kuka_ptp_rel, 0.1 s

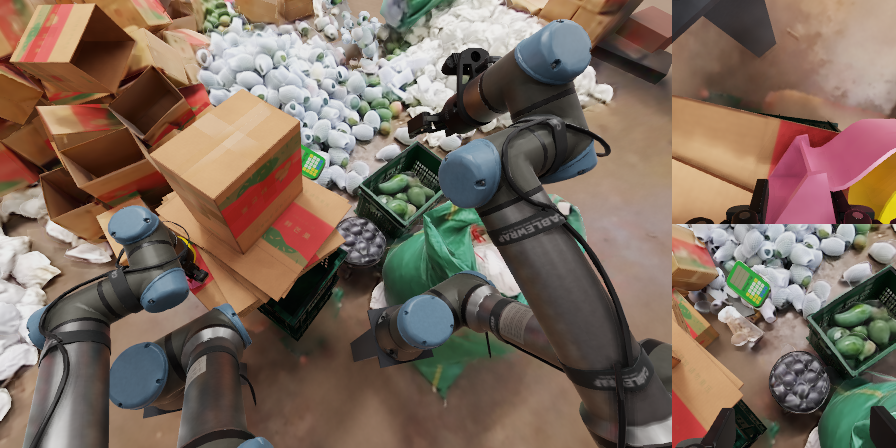R joints -73 -54 -110 -78 84 16, 376 -359 1121, 49 2 -87, 0 -100 -2, 87. L joints -68 -53 -150 -67 88 -120, 239 255 780, 0 0 -100, 62 79 0, 40. Camera -62 -18 1569, 45 -17 -87, -18 -98 9

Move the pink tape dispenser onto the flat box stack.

L: PTP_REL {A1 -0.02, A2 -0.33, A3 -0.38, A4 0.72, A5 0.00, A6 -0.01}
L: GRIP(0.0)
